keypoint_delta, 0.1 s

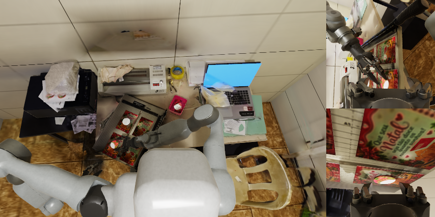R -301 1176 256, -80 59 7, -9 0 -100, 65. L -353 1106 112, 58 52 63, -22 84 -50, 89. Camera 1234, 1 92 40, 100 -1 0

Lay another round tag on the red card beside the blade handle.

R507478506501498505500499496 L500500500499504498501496502
